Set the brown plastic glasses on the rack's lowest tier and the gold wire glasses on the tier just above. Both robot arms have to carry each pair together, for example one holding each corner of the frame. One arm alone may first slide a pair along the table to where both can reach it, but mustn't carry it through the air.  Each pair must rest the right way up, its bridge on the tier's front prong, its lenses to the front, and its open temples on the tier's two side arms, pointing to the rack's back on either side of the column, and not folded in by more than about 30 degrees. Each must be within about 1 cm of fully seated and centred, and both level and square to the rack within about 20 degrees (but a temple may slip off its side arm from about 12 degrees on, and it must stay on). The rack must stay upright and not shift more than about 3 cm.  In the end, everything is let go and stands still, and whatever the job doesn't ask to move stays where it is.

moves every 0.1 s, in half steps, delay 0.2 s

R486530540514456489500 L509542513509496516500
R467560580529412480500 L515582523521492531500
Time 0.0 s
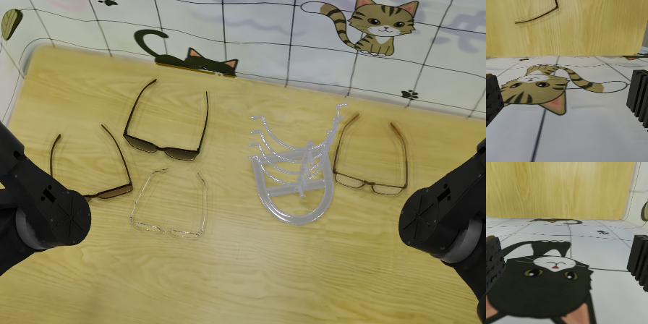C570 R609721330502600499519501598080e563718308 L393745347498600501481501402080e438741315

R458570584528416476500e486598442 L529594514523490524500e519588353
R462570583527428474500e503604434 L531592510528486515500e495588354
R470568582529440470500 L522586508532482508500
R467566578531452471500 L526582505535478501500
R460562575531460471500 L523574501537474492500e469550357
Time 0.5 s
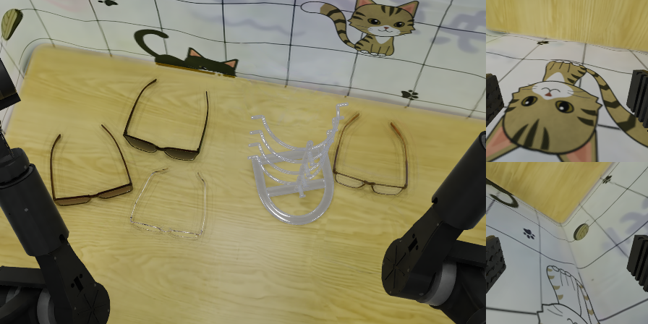C570 R602733353515594532450479584080e560736296 L398763356478594525492523403080e442756287

R460558572531466473500 L516570501538474486500e455544362
R452550565534472477500 L508558500540472484500
R448544557539476480500 L505550497541470479500
R436538546540478484500 L505540493540474476500e439516374
R432532534540482486500 L502534491540476476500e423516381
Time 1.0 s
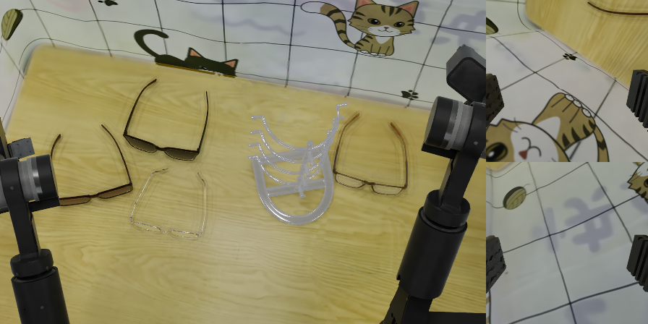C570 R592744376522570568419474552080e560758274 L404779361478580556522560423080e437765250

R420520520542482487500 L496524493541482479500
R414516507541482492500e544548397 L503520485537486480500
R407508493541482492500e549540402 L506520478531490483500e440486404
R406498480542482487500 L511520475530496488500e432488416
R403496465538480488500 L509518474527504501500
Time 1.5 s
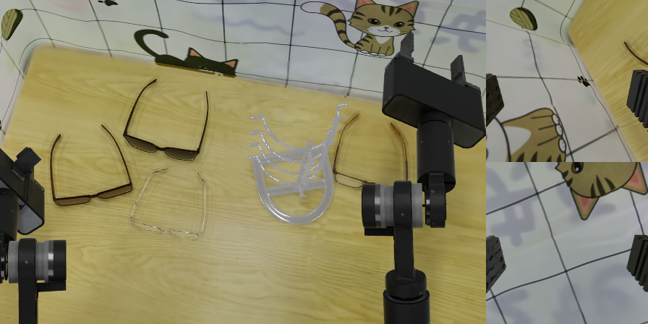C570 R571744384514530595408467523080e565772247 L407783361482557580551575459080e426764221

R404494452536480488500e473510406 L514524467519506504500
R409492443535482481500e445500403 L516524466515510513500e490466441
R412496438531484473500 L515526464513514522500e506462450
R420502437529488470500 L516520468509520533500
R426506438527492462500 L516524466504518538500
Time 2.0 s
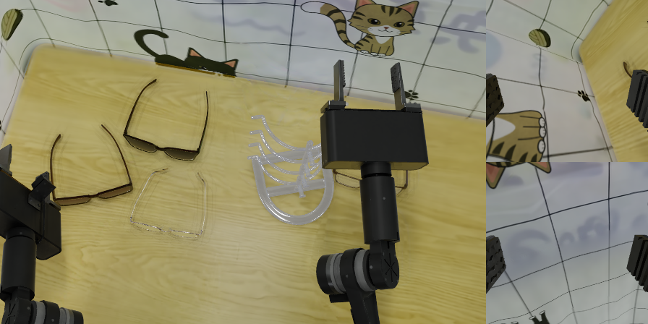C570 R545738373495488599402483493080e560775222 L413786355487535593547585475080e417758202

R433514440525496454500 L516514476505524546500e351536488
R433518442526498446500 L522506485505532554500e369530500
R432528445525498434500e515502462 L523504493502532551500
R428532449526500425500e550520467 L522504498500530549500
R420542449530498418500 L516506501499528545500e505494495
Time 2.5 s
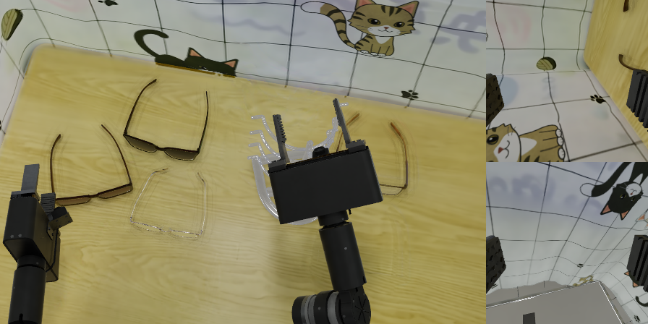C570 R523738356475467591408536488080e536766205 L420790349496527596503596473080e400759197

R421548453531498414500 L513510503496528540500e558482492
R422560459533500414494e557522490 L507512505490526533494
R418564460537498411494e569526496 L499516506487522527494
R414570460539494410491 L496516509483518516491e650466537
R417572466541494412492 L496516511480516510492e612484547
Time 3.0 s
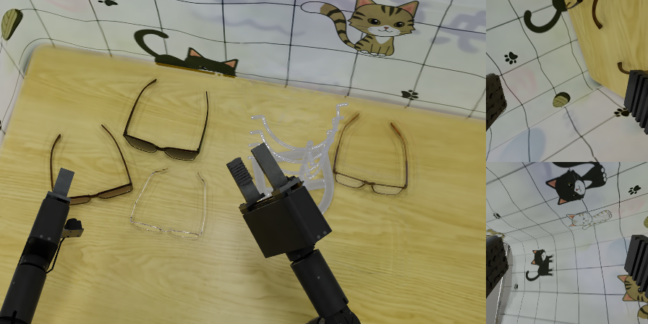C570 R501751343448472581467594511076e548771200 L427795348514534593457587475076e409756197

R417574472542492418491e543516522 L493512514477506499491
R413574475543488422493e547518531 L491512516475508497493
R410572480542486426491 L491510516472502491491e499536555
R411566485539484433492 L489506518469496490492
R411564492536480437491e533512573 L493502518467492488490
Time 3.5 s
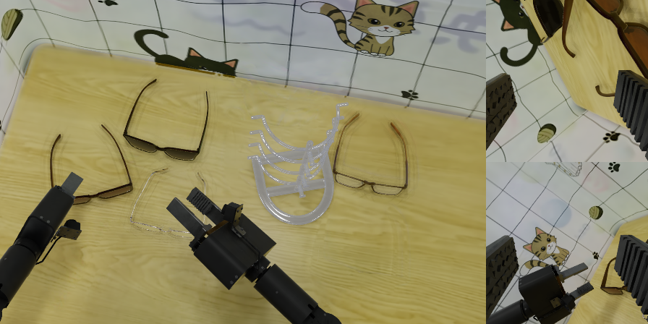C570 R477772334426494567541576551061e560775205 L428802349526556579451578461061e429755208

R412560498535476442492e533508589 L497496517464486483492e504536579
R414556501532472447490 L497496515462482485491e500536582
R416550507527472452493 L495494515463478487493
R423544512522470457491 L500492512463474487491
R429538512516468460493e488478613 L504490511463472489492e508518590
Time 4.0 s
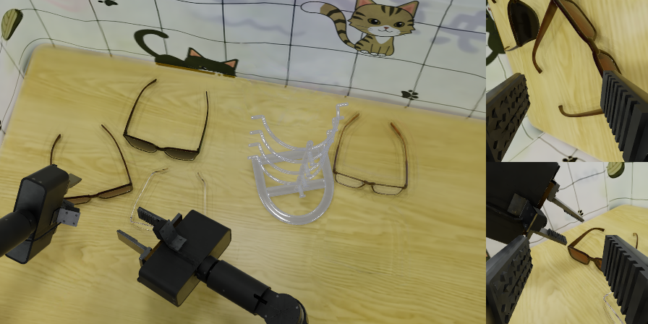C570 R454792331417522551555522580044e566776224 L428806349527579555468561428045e431763227

R440530514510468461491e490468622 L500490510462470493490e504516591
R448524515508466460492 L496492509461468498492
R462512512503464463500 L498490509463468499500
R473500508497462464500 L500488510464468501500e498504592
R496488503490460463500e484422630 L500490510462466506500e484506593
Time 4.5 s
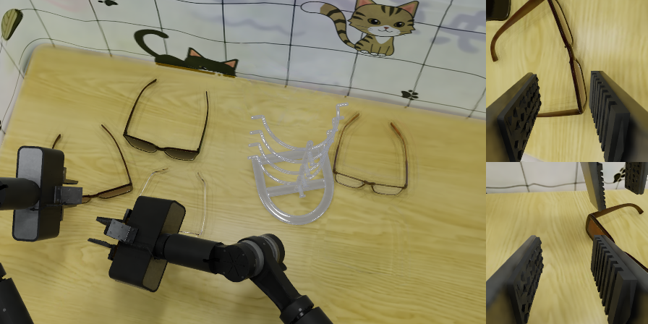C570 R439806331419552527529496596031e561768252 L428806348521594526497527404031e436765251

R514476499486460462500e484408630 L493490514463466510500
R510480508496478478500 L497490515481482506500
R492480512 L499492516e491502518
R492492500 L495498505e488506502
R491494498 L492498502
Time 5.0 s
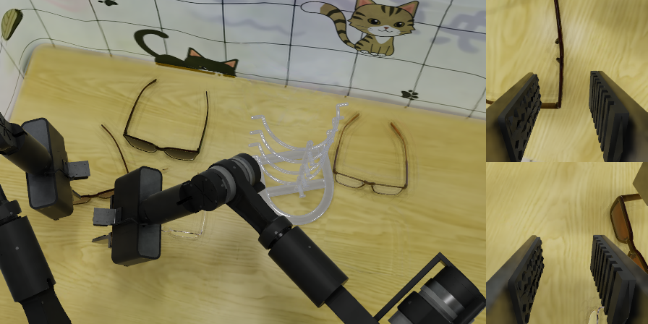C570 R440805331433574500499499600031e557753278 L429805349513599502521500402031e437764270

R491494498 L494500501
R491494498 L495500503
R496496499
hold
hold
hold
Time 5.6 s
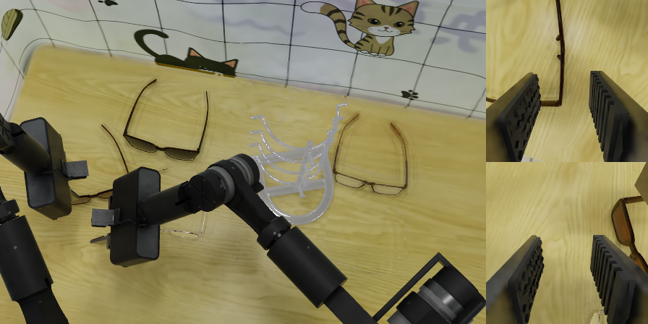C570 R440805331433574500499500600031e557753277 L428805349513599502521500402031e435765270

L490518502500500502495
L478538502499500504495
L482554500e454526487
L490564500e445530481
Re509492513 L487564497
Re509490514 L493558495
L499540496e461518488
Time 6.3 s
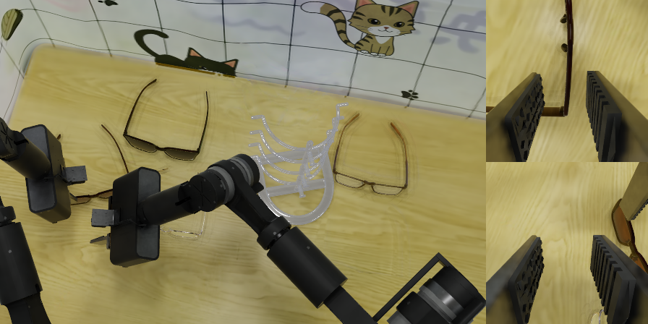C570 R440805330432574499499500600031e557753278 L424817351511599503521500402027e428769268

L501524496e453520491
L489514498500502502495
L496504499500500502495
L500500500500500502492
L500500500500500500492
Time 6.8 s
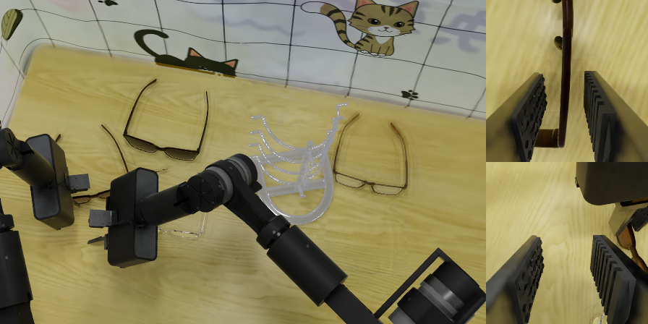C570 R439804330432573499499500600031e557752279 L424824350511599502521500402024e421772265

L500500500500500500492
L500500500500500500493
L500500500500500500495
L500500500500500500495
L500500500500500500495
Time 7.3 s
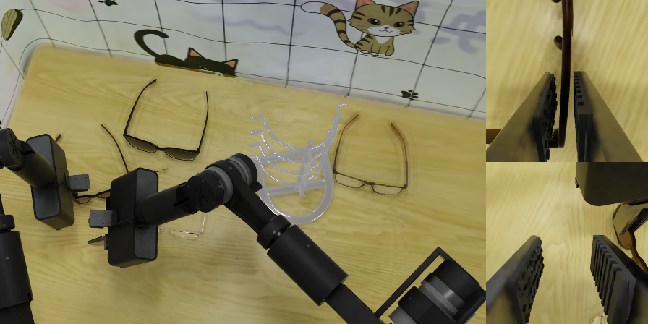C570 R439804330432573499499500600031e557752279 L424824350511599502521500402010e421772265

hold
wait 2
L500500500500500500506
R502500498 L495500485498500498500
R501500496500496500500 L489498467496500499500
R503502493 L485500458e467514468
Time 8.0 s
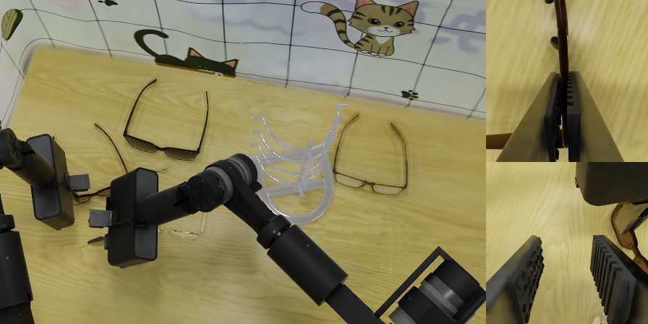C570 R439804330432574499499500600031e558752279 L424824350511599502521500402004e421773264

R505502493500496502500 L486502454e459516457
R506504489500492502500e517496511 L479504449
R509506486500490502500e519494512 L483502448
R512506487502490502500 L492502451
R511506483500490502500 L498502451e466506456
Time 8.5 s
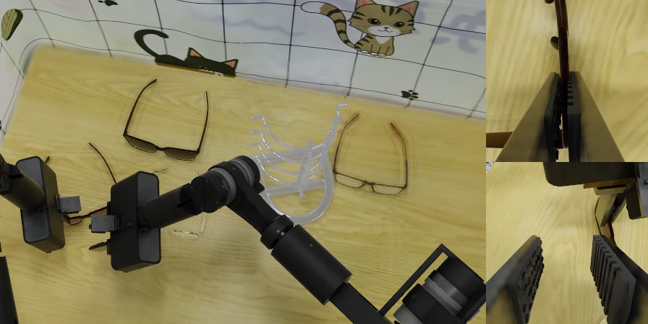C570 R440805328431572495493500600031e559751280 L421824339511599501521498402005e415775255

R511506483498490502500 L505502452e461508457
R509506486498492502500 L501504455500504502500
R508506488500494500500 L512504457
R506504491500494500500 L516502458500504502500
R503500493 L514502460e472500461
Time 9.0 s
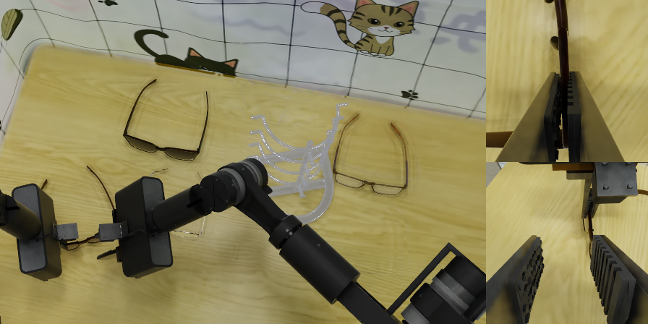C570 R443806324431571489484499599031e562752280 L421824327511599501520499402005e410776244

R503502495500498502500e510496508 L513502463502502500500e464502464
R501502496e510494508 L500504480
R504502499 L498502492
hold
hold
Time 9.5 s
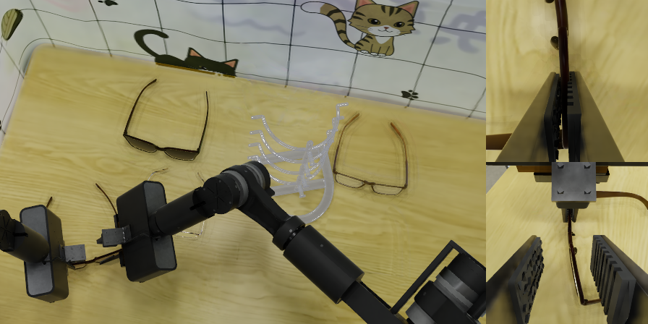C570 R443807322430570487481499598031e563751281 L424824319511599502518500402004e406775235

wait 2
R495522507501494496500
R490546512500488492500
R490558510499494494500
R491560504
R497548496
R499532496
